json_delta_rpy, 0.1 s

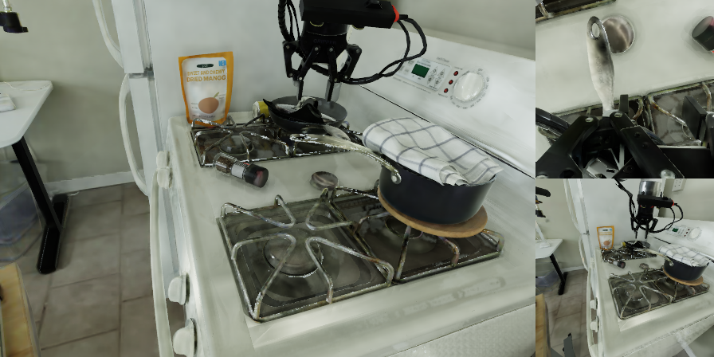R 669 44 180, 4 7 -100, -83 56 1, 52. Camera 229 -367 366, 54 65 -54, 79 -61 5

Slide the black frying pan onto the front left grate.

{"arm": {"position": {"x": 6.7, "y": -5.6, "z": -2.7}, "rotation": {"roll": -0.2, "pitch": -0.2, "yaw": 0.9}}}
